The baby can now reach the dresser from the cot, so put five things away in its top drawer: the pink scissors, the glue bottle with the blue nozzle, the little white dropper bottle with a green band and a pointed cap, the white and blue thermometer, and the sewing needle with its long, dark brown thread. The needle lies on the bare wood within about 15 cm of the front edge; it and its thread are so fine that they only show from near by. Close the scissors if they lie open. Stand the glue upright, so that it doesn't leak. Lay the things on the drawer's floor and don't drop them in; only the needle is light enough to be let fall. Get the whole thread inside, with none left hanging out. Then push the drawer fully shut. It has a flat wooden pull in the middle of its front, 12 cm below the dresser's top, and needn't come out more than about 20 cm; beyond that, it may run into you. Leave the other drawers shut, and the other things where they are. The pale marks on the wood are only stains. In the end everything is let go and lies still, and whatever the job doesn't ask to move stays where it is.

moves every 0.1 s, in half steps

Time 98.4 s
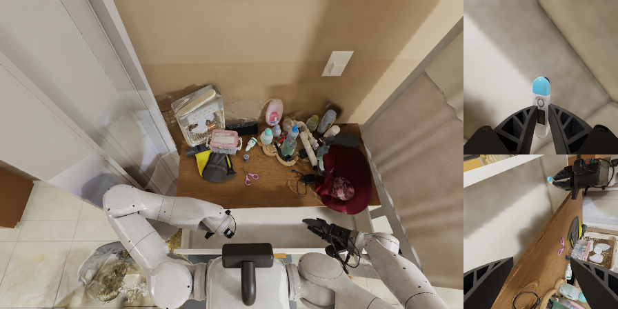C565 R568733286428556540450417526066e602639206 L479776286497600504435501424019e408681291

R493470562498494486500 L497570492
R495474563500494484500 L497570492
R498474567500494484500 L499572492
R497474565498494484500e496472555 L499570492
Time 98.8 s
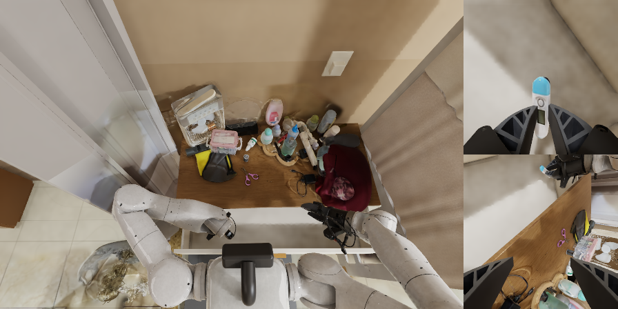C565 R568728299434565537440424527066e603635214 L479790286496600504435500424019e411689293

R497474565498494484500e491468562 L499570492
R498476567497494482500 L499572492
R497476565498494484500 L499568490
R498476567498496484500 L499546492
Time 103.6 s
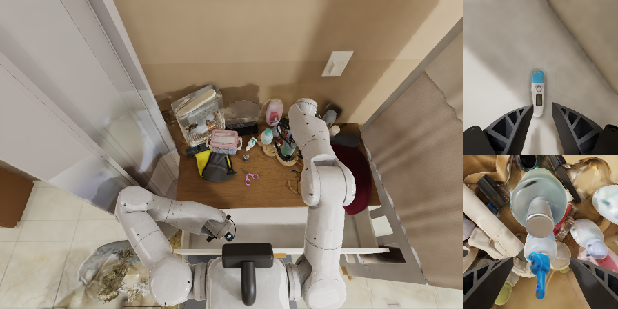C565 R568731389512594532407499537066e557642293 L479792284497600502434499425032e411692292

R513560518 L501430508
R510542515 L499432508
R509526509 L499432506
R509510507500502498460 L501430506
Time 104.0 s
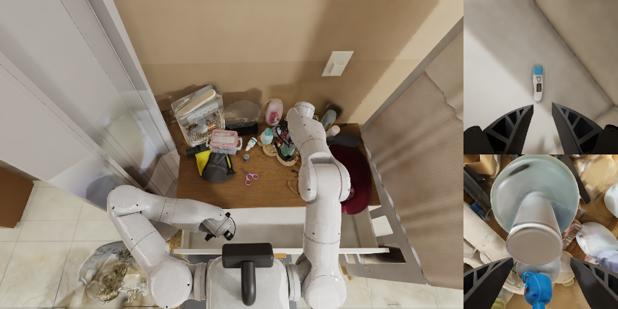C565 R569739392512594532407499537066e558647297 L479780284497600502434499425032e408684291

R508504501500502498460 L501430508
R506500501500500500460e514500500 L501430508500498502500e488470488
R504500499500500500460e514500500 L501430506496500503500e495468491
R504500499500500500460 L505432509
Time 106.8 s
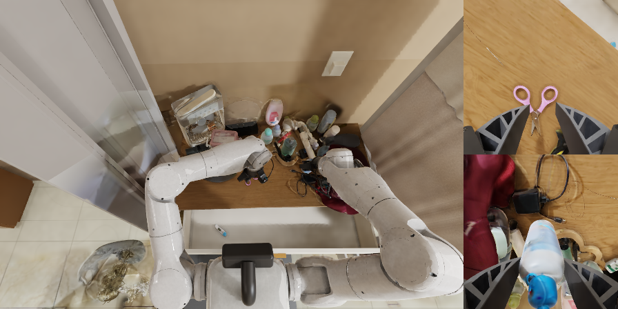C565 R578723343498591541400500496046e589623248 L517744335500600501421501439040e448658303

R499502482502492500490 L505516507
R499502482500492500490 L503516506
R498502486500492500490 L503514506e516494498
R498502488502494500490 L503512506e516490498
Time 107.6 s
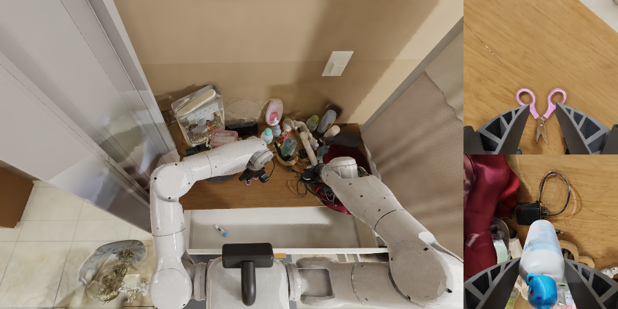C565 R579724336495591540401500488046e593624242 L518749337500600500421500439040e451658303

L500504502
hold
R497498505
R497498505
R496498503
hold
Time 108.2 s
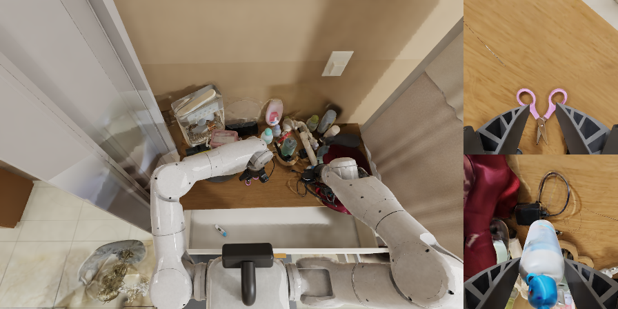C565 R578724336495591541401500488046e594624241 L518750337500600500421500439040e451659303

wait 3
R502506471500488500490 L500524500
R504512443500478498490 L500550498
R508514428498478500490 L499544494
R506512428496476501490 L499524494
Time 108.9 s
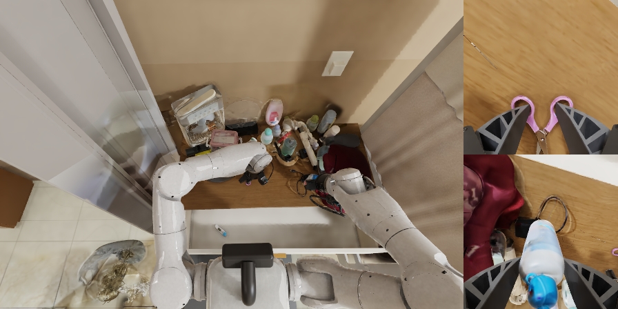C565 R579726325490591539404502471046e598627231 L518756337500600500420500439040e452662304

R508510430496476501490 L500508498500502500460
R508508430496476501490 L500504500500502500460
R508508428496476501490 L500500500500500500475
R510508430496476499490 L500500500500500500492
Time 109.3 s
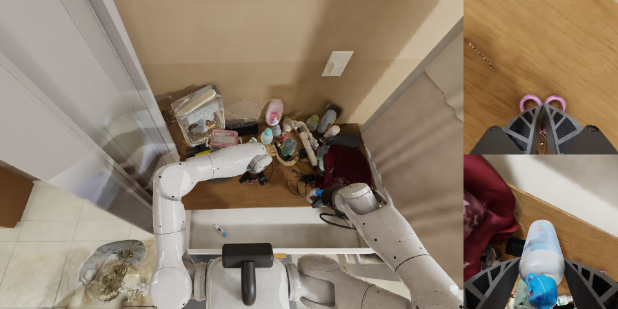C565 R580728310483593534412501452046e600631218 L518757337500600500420500440009e452662305

R510516432496476499490 L500500498500500500492
R511522434496478499490 L500500498500500500492
R510536440496482501490
R509546448496484501490
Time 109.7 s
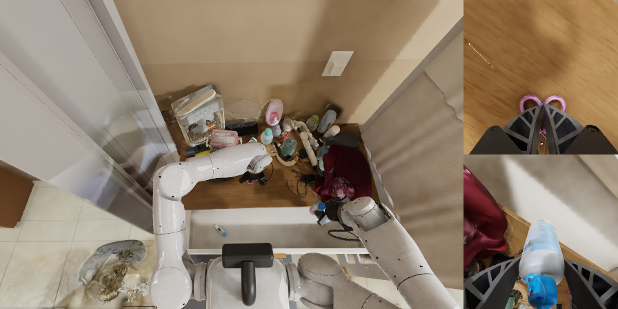C565 R582732299479593530421502439046e598632211 L519757337500600500420500440009e452662305

R504558457494486501490 L500472498
R503564467494490501490 L500442498
R499566480494496503490 L495440482502496500492
R499564490 L488454459502494500492
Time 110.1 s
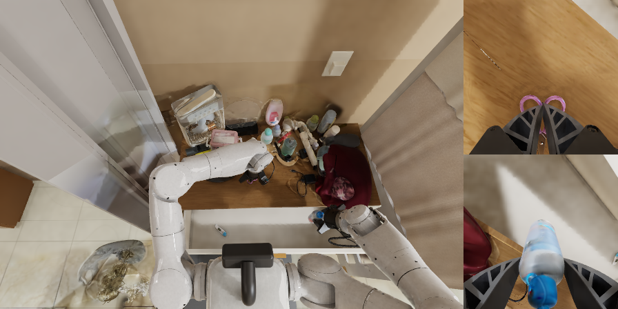C565 R583746294477594526426500433046e602634216 L517749333499600500421500438009e450657302

R497562492 L484474442500494500492
R497562492 L481484440500494498492
R499564494 L481492436500494498492
R499564496 L481494436500492498492
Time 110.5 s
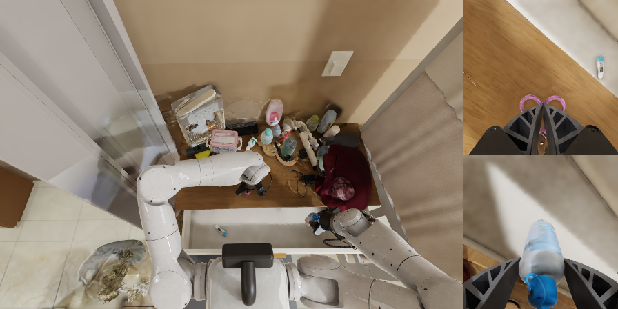C565 R583758293477594525426500433046e610639224 L513747320500600500425500434009e442653300

R499562494500502500490 L482496434500492500492
R499562494 L482496434500492500492
R499564492 L482496434500494498492
R499564494 L483496436502494498492
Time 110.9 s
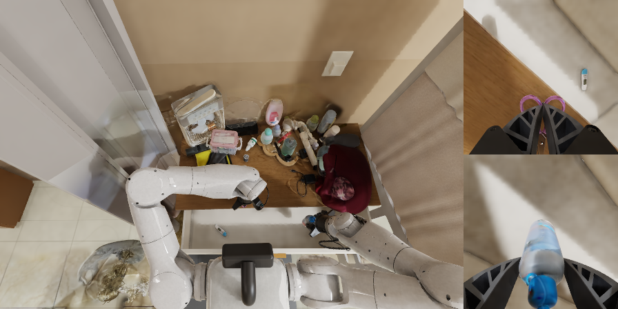C565 R583769293478594526426501433046e617646231 L510746308500600500429500430009e437652298

R501562494 L483496436502494500492
R501562494 L482498434500494500492e475508496
R501564494e531562518 L483506436500492498492e478512499
R499564494e528566514 L483514436498492498492
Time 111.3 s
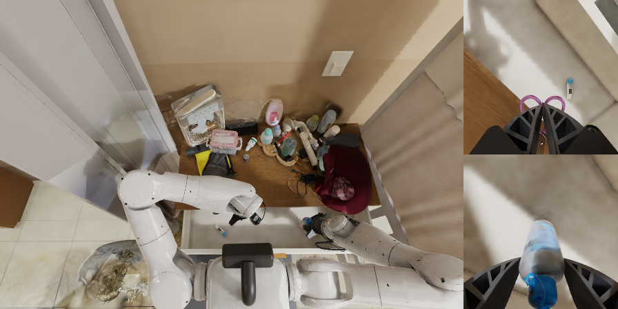C565 R583784293477594526426501433046e624657237 L505747293500600501434500425009e432653297

R499538496 L488508461
R501520496 L496518472
R504516497 L496528474502498498492e507502503
R503516495 L491530469498498500492e510496503
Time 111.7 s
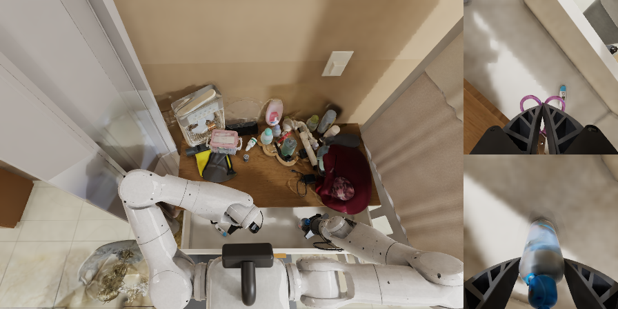C565 R582788293477594526426500433046e626663238 L504752286501600500435501424009e432655297

R503510495 L492516485
R503506495498500498518 L497516494
R503504495498500498518 L499522496e514488500
R503502495500500500515 L497522494e520480497
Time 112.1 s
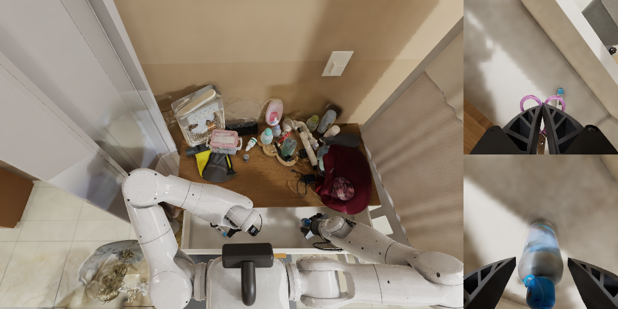C565 R582789293477594526426500433061e626664238 L504756285500600500436500424009e434654298

L496516499
R505504495 L498512498
R504502497 L499512496e518482495
L499514496e521474493
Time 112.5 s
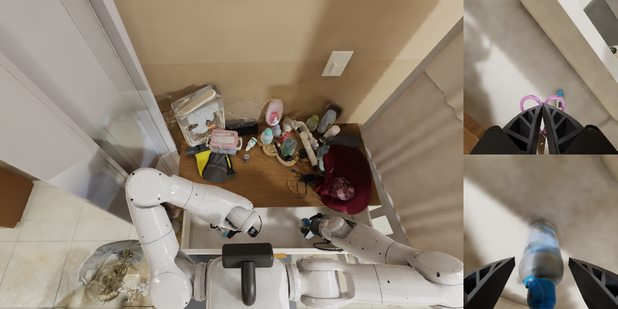C565 R583789292477594526426500433062e626664238 L503759284500600499436500424009e437652297

L496512501502498502492
L498508498
L500504498e513482492
Le513480492
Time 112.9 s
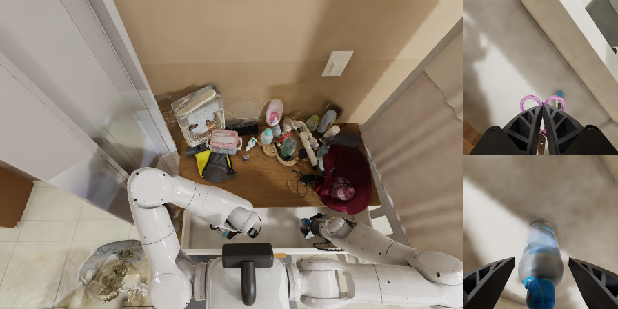C565 R583789292477594526426500433062e626663238 L503760283500600499436500423009e439650297

L499498506
L500500502
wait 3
R498472500 L500528500
R496442499 L500558500
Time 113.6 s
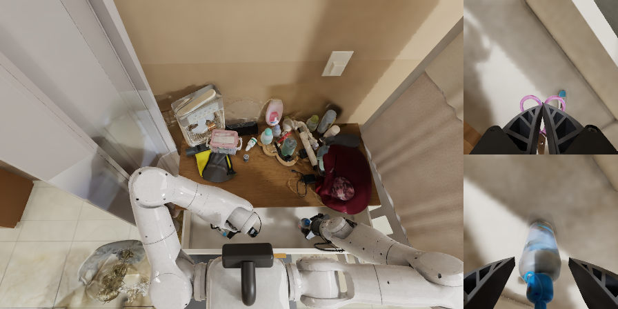C565 R583787292477594525426500433062e625662238 L503762285500600501436501423009e440650297

R494428503 L497572494
R496428503 L497572494e541530520
R496428503 L497572494e545526518
R496428503 L495570497
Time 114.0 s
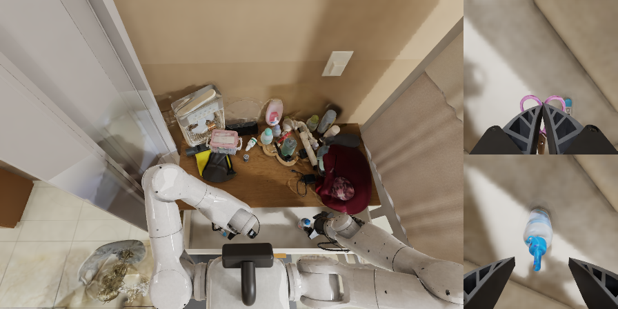C565 R582771291477594525426499433062e618647232 L503778285500600501436501423009e448658303

R493428505500500500500 L497572494
R491428507498500502500 L499572492
R488430514496500503500 L499572492e537544515
R484432518496502503500 L499572492e538544511
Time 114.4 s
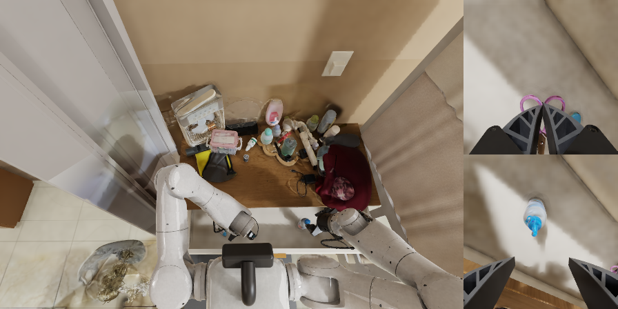C565 R580757292475594522425495434062e610638225 L503793284500600501436501423009e454668306

R473436526496506503482 L497570496
R468442531494510501482 L499570494
R461452538496514499490e495494511 L499552492
R458458546499516496500e501496524 L499532492
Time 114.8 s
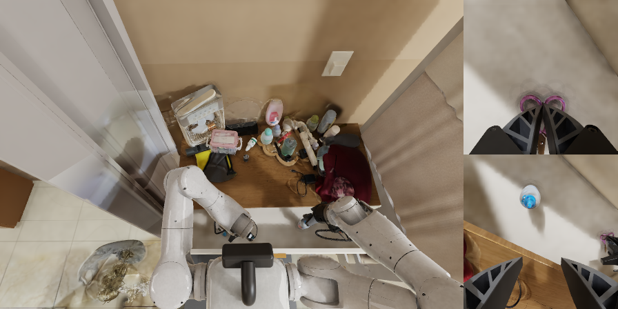C565 R574746299478595521418493443045e608636225 L503804284500600500436500423009e458677308

R452468545499516496500 L500514498500502500514
R448474548500518498500 L500506498500500500513
R446482548498518500500 L502472498500500498509e503466495
R447486550494518501500 L500442500e497440490
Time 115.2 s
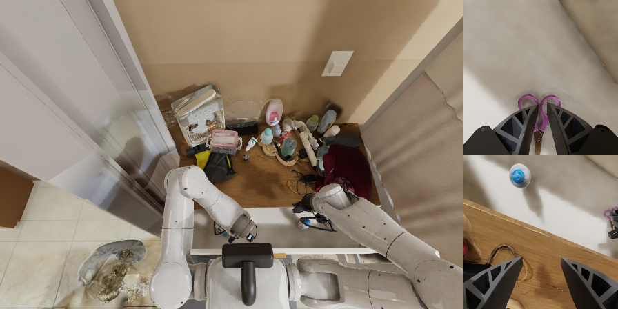C565 R564742308482596521410493457045e608635236 L503802283500600499436500423020e458674307

R449488550492518501500 L503428508
R451486552494518501500 L503428506
R453488553496518501500 L501428504
R453488555496520501500 L501426504
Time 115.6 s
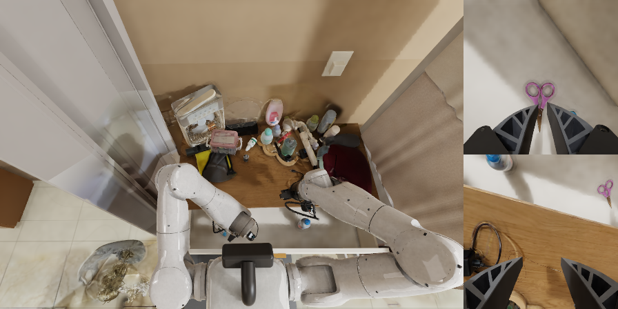C565 R555740317484597519405490470045e601631250 L503790283500600500436500423020e456663305

R455490553496522501500 L501426506
R455490555496520499500 L503428506
R458492557496520499500 L503428506
R456492559498522500500 L503426504e480436462
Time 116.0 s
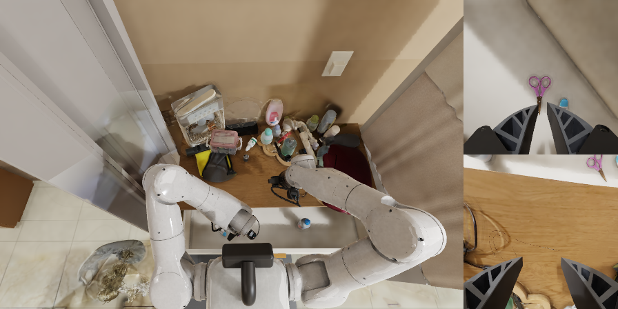C565 R545738330487597518401488490045e587626264 L503773283500600499436499423020e450650299

R458494559498524500500 L501426506e480436458
R460494560500524500500 L501428506
R460496560500524500500 L503428506
R460496560500524500500 L503428504
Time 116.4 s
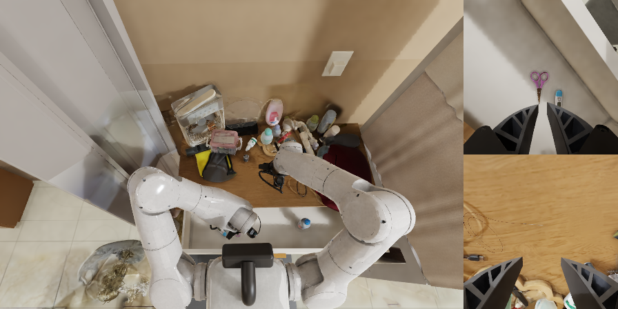C565 R539738340490598519401488507045e575626272 L503761283500600499436499423020e446640292

R460498562500524502500 L503426504
R462498562502524502500 L505426503
R465498564502526500500 L505456505
R462498562502526500500 L505486505
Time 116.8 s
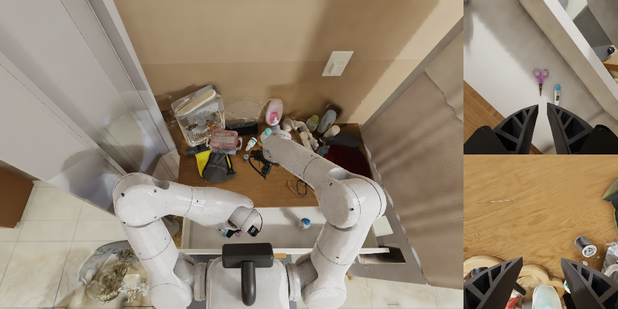C565 R531737355494598521405488529045e564630281 L503748284500600500436500423020e440633284

R463500564504526501500
R465500564502526502500
R465502564502524500500
R463504564502524502500 Le509490491
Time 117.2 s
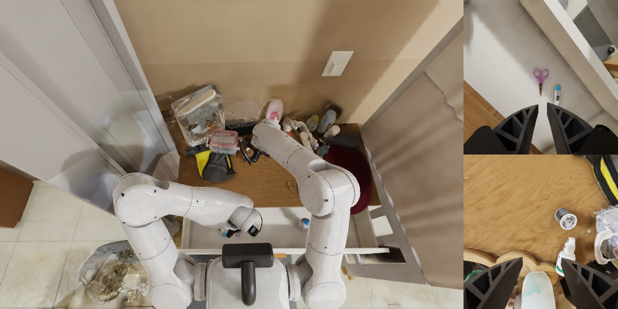C565 R526738366498597523412488545045e556636288 L503748284500600500436500423020e440633284

R475502536502514502500 Le509488491
R481504533502510502500 L496500503
R479508537500512502500
R479510537500512502500
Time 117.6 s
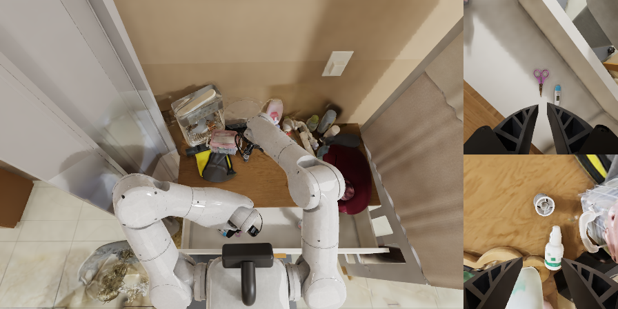C565 R522740375501597524418487555045e551643293 L503748284500600500436500423020e441632283

R485504522502508500500e479518511
R490508516e483514507
R496514517
R498516514
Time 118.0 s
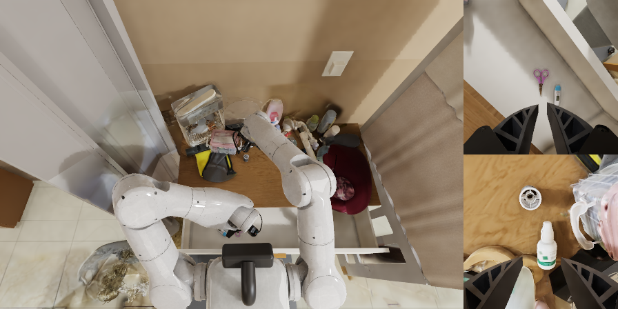C565 R520742379502597525419487557045e548647296 L503748284500600500436500423020e441632283

R497512510
R497508510
R499508510500502502500
R499508508
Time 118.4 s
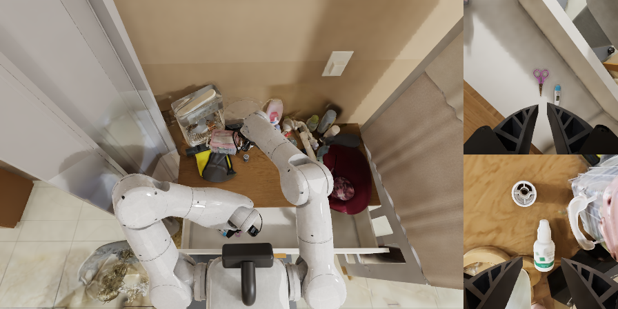C565 R520744381501597525419486558045e547649297 L503748284500600500436500423020e441632283

R499508508
R497506508
R499502504
Le507494495
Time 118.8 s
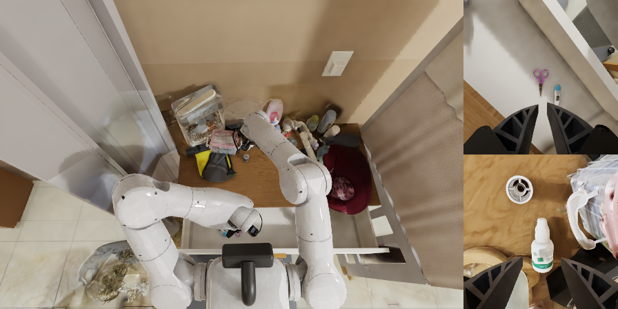C565 R520745382501597525420486558045e547651298 L503748284501600500436500423020e441632283

Le507494495
hold
hold
hold
R498514502
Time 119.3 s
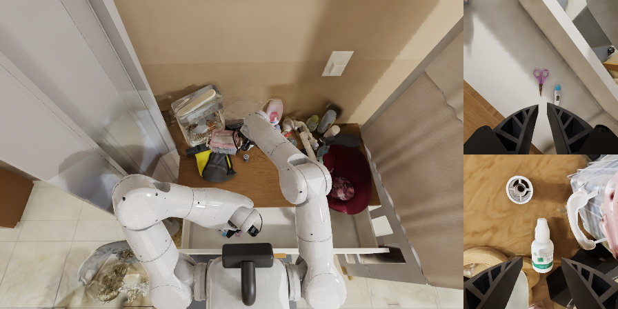C565 R520745382501597525420486558045e547651298 L503748284500600500436500423020e442631282

R497530505
R499542506
R499540508
R501530508
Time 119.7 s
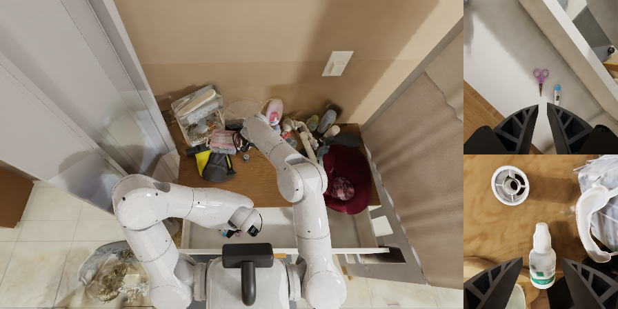C565 R520753383501597525420486558045e546655301 L503748284500600500436500423020e442631282

R499522506
R499512504500498500460
R500506500500498500460
R500502500500500500471
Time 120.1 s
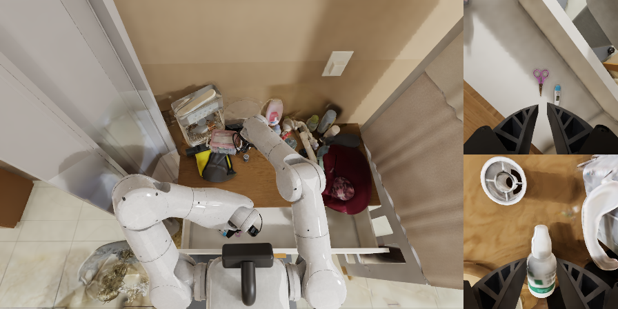C565 R519755384501597525419486557030e546657302 L503748284500600500436500423020e442631282

R500502500500500498472
R500502500500500498472
hold
R499474494
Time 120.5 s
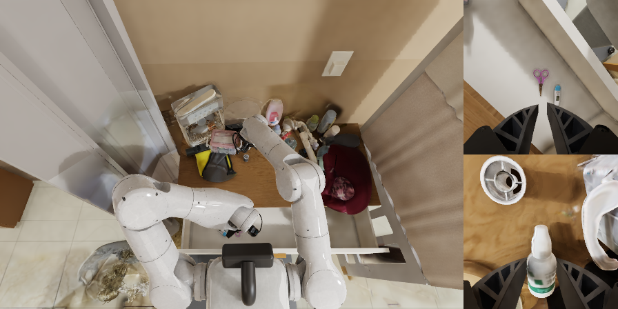C565 R520754384502597524419487558030e546656301 L503748284500600500436500423020e442631282

R497446490
R501436476
R508448460498502502490
R516470445496502501490
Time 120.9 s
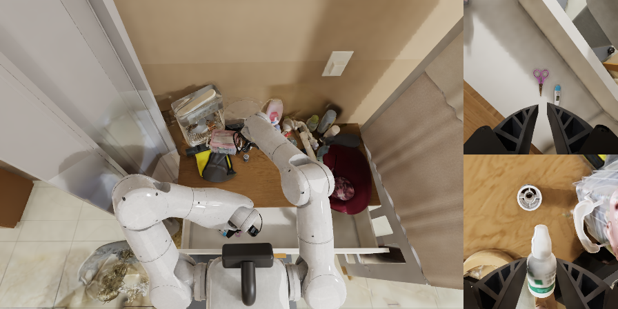C565 R521744378502597524420487558030e548647296 L503748284500600500436500423020e442631282

R521486438496502499490
R521498436
R517498447496502501490
R514498458
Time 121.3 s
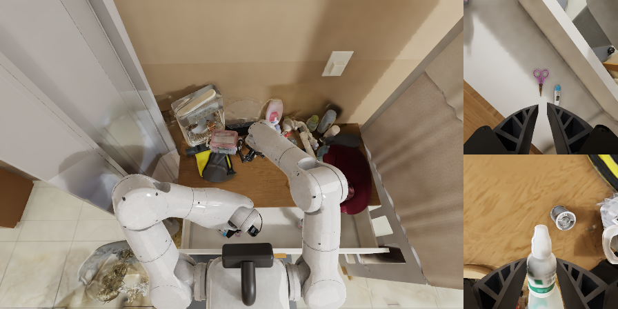C565 R525743367503598521421489560030e551639291 L503748284500600500436500423020e442631282

R507498477
R505498481498502498490
R505498481
R505498481
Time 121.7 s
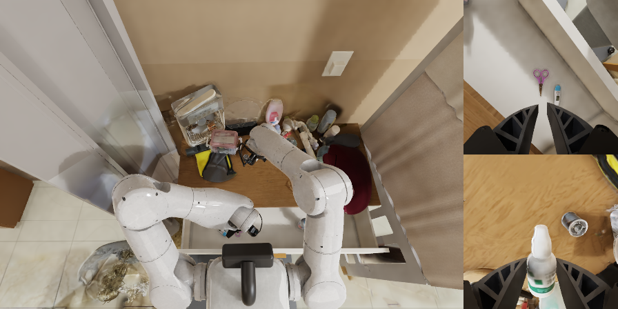C565 R527743362504598520421490561030e552637288 L503748284500600500436500423020e442631282

R504498483
R504496485
R504496487498502500490
R504498487
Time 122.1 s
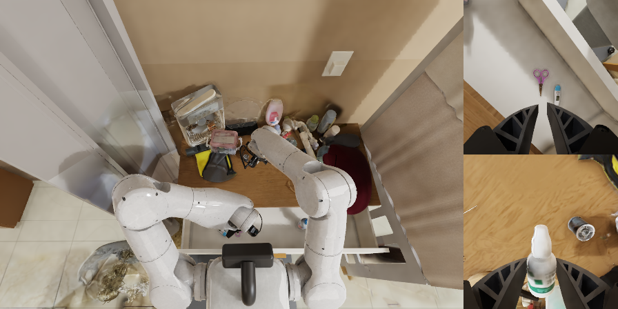C565 R528743359504598520422491561030e553635287 L503748284500600500436500423020e442631282

R504498485
R501498492
hold
hold
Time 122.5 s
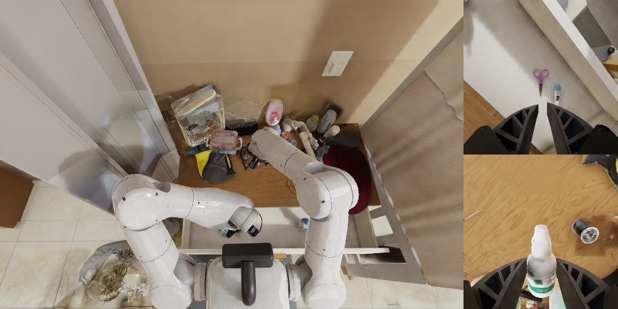C565 R529743358504598519422491562030e554634286 L503748284500600500436500423020e442631282

hold
R515498478
R530498453498500500490
R540498444
R540498444496500499490
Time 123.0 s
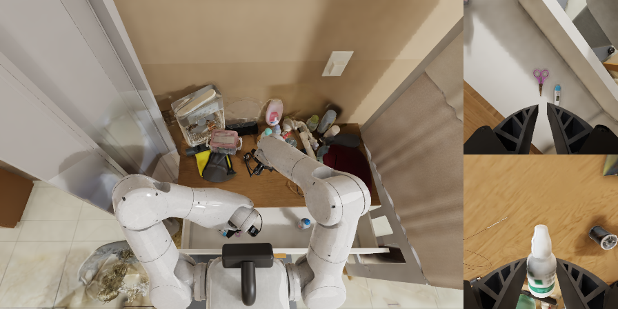C565 R534743349503598518422491561030e558629281 L503748284500600500436500423020e442631282

R540498442
R540498444496500499490
R540500444
R538500444
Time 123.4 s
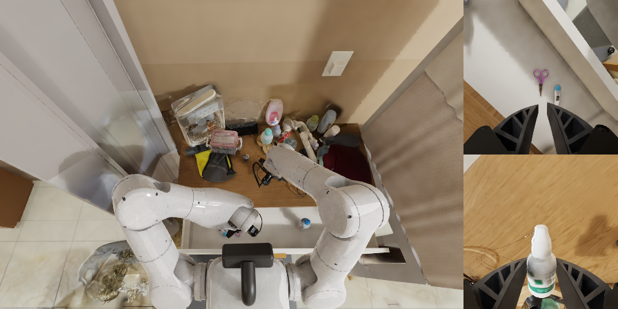C565 R542742338504599516421493561030e563625274 L503748284500600500436500423020e442631282

R536500440496502501490
R536498438
R532500439496502499490
R529502437
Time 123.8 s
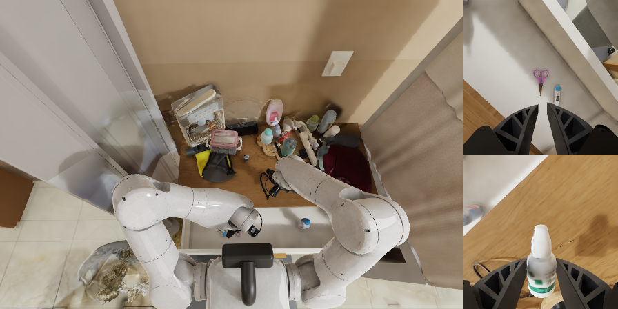C565 R548742325504599514422495562030e568621266 L503748284500600500436500423020e442631282

R523502436496504499490
R521502434496506501490
R517502433496506501490 L504496528500496500500
R514502431496506499490 L506492558500494500500
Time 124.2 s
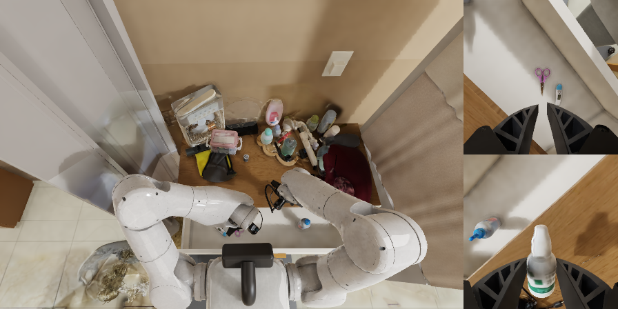C565 R552743312505599511424497565030e570619257 L503747287500600500437500422020e442631282

R508506432496506499490 L506488572500492500500
R504508433496508501490 L506490570500492502500
R503518435492508499490 L510490569500490500500e503518520
R503528439488508498490 L512490567500490500500e501522524
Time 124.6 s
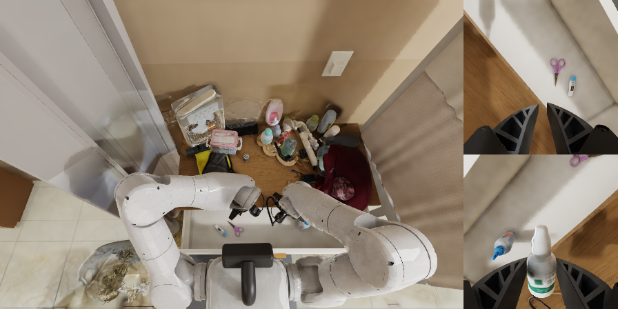C565 R553745300506600507428499569030e571617252 L505745300500600501441500420020e443632284

R502542447483506496490 L519492564500488500500
R504552455483504496490 L525494563500488500500
R501560467487502496490 L533496560498486500500
R501564476492502497490 L539496557498484500500
